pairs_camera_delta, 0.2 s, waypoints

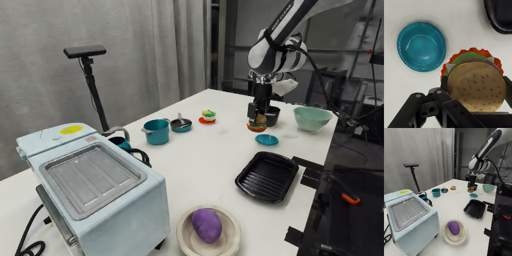R 264 -23 836, 0 89 45, -68 33 -66, 68. Camera 488, -3 -89 -46

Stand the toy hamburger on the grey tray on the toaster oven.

position x=-20 y=-8 z=-27 rotation rx=+0.4 ry=+1.7 rz=-1.5 grip=-40
